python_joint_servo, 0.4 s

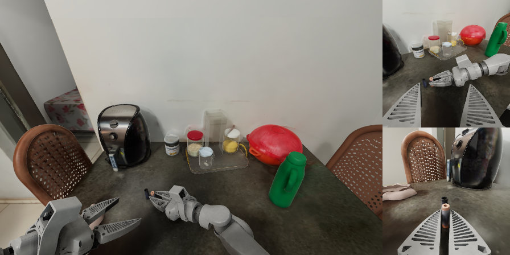R joints -73 -8 -32 -86 -3 -5 26, 336 199 36, 50 81 -30, 85 -52 0, 17. L joints 165 45 -49 -144 -43 1 -17, 169 232 195, 70 -51 -50, -60 -80 0, 104. Base. Camera -117 26 662, 87 0 -50, 0 -100 -1
right.servo_j([-1.280, -0.143, -0.560, -1.508, -0.048, -0.086, 0.460])
right.gripper.move(0.017)
left.servo_j([2.876, 0.794, -0.851, -2.510, -0.758, 0.021, -0.295])
left.gripper.move(0.104)
base.move(0.000, 0.000, 0.000)

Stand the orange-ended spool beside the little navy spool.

right.servo_j([-1.280, -0.143, -0.560, -1.505, -0.049, -0.086, 0.460])
right.gripper.move(0.057)
left.gripper.move(0.105)
base.move(0.000, 0.000, 0.001)
